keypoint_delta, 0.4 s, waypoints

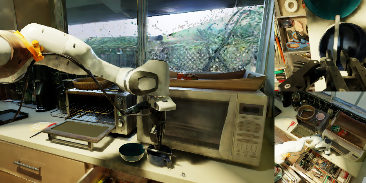R 80 349 645, 0 100 0, 46 0 89, 22. Camera 436, 0 19 98, 100 1 0

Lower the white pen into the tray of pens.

R502527502503500503498500495
